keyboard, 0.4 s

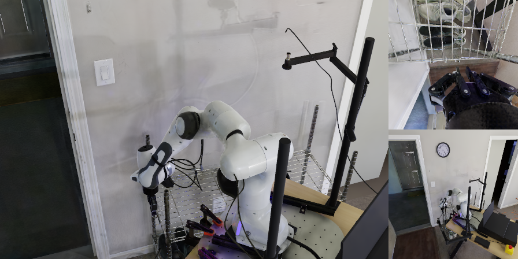R -195 1700 1575, 5 98 -17, 29 -18 -94, 24. Camera 1397, 0 61 79, 100 0 0

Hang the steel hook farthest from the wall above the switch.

> d5 f23 w2
